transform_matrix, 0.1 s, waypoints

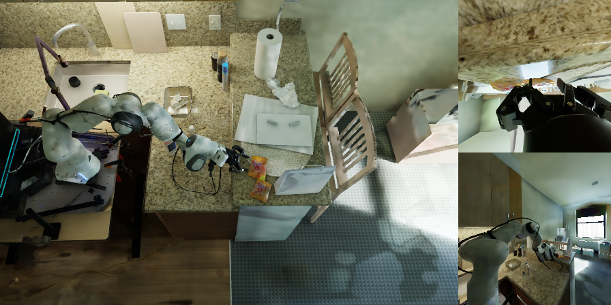R 831 -34 139, 78 -9 -61, 19 98 9, 67. Camera 691 -721 1641, 3 45 -89, 100 -5 1
matrix: -0.592 0.187 0.784 0.831 0.184 0.978 -0.095 -0.034 -0.785 0.088 -0.614 0.139; gripper: 0.067

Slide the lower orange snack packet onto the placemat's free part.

matrix: -0.576 0.216 0.789 0.825 0.218 0.970 -0.106 -0.043 -0.788 0.111 -0.606 0.148
